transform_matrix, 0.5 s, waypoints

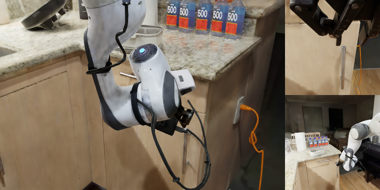R 726 -29 -161, 58 -5 -82, -11 -99 -2, 38. Camera -39 -345 328, 78 46 -43, 51 -86 0
matrix: 0.810 -0.110 0.576 0.726 -0.102 -0.994 -0.047 -0.029 0.578 -0.021 -0.816 -0.161; gripper: 0.038

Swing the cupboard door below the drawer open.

matrix: 0.806 -0.091 0.585 0.780 -0.075 -0.996 -0.051 -0.035 0.587 -0.003 -0.809 -0.236
